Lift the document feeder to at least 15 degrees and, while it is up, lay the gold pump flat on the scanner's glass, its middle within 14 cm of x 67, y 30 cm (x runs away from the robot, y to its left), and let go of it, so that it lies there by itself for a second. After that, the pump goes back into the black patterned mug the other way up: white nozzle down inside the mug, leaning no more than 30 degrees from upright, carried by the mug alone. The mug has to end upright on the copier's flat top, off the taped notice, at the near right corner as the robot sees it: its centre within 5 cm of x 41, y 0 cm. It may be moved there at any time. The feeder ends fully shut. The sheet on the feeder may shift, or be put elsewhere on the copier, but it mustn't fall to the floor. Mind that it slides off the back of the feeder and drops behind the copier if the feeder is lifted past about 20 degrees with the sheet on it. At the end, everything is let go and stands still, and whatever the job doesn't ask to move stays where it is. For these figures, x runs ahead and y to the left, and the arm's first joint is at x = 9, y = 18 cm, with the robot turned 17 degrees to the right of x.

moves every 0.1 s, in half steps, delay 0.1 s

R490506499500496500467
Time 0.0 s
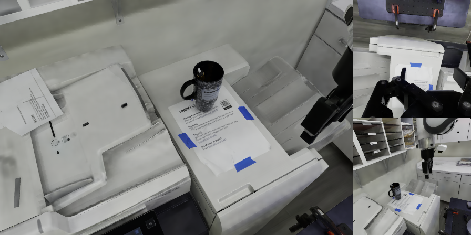C556 R563609307495599488418489444088e620531208

R478510498502490499467
R450524496504476500471
R422538496505464502480
R385556491507446501490
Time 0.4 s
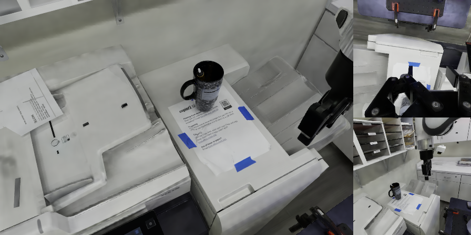C556 R559610307496599489421490439061e620530210

R361570489510434501500
R341580486510426501500
R332584487510422501500
R328586489509420500500
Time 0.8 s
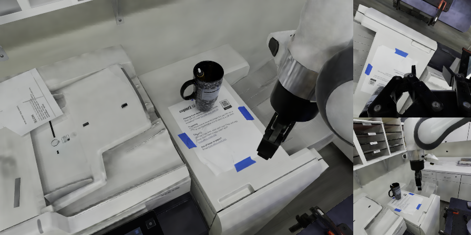C556 R539620305498600495445495417055e616526219

R328586492507418501500
R325584495507418501500
R322582502509418500500
R327580503510420497500
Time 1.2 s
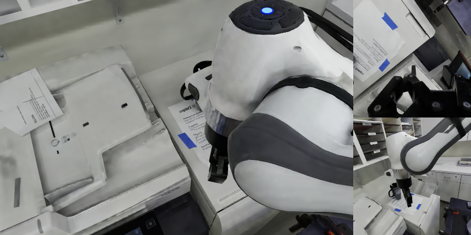C556 R514633302498600500483500401055e604523233

R331578506510424497500
R347570506510430497500
R360564508508438498500
R383552509506448499500
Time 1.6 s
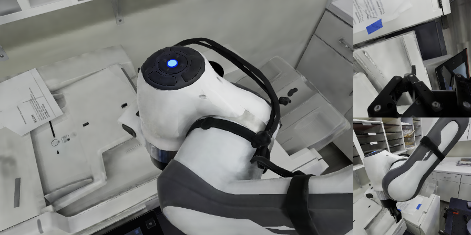C556 R491644300497600505521505402055e586524245

R400542510506456499500
R424544511504466500500
R441548510504474500500
R461570508502482499500
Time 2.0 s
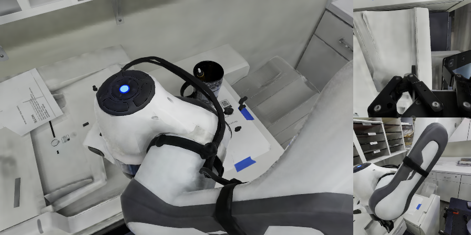C556 R478651300496600507540508409055e574527252

R474588508502488499500
R483590507502492499500
R488584507
R491564508
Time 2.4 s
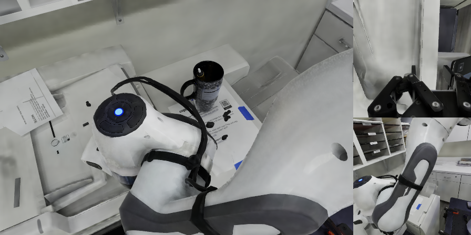C556 R475661300496600507545508411055e568531256

R493546508
R494524510503502501460
R494508510503502501460
R493500508503502501460
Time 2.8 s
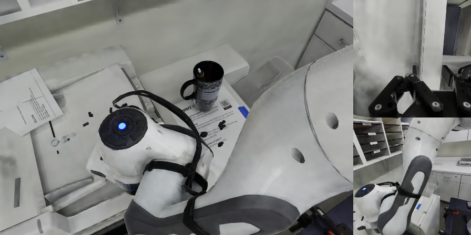C556 R475670299496600506547507412047e563534259

R493498508503502501460
R497500504502502499467
R498500501502502499471
R498500501502502499471
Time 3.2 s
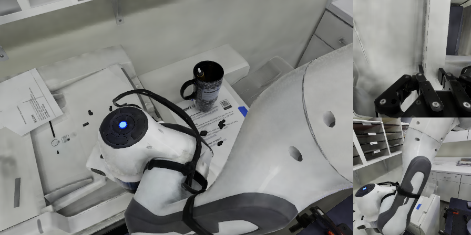C556 R474670301495600507546508412030e563534259

R498500501502502499471
hold
hold
hold
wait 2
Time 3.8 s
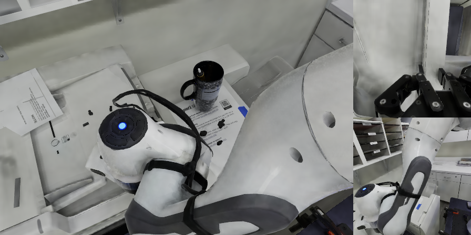C556 R474670301496600508546509412030e563534259

hold
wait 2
R498488501497500499490
R497476502496500497490
R497456504494500497490
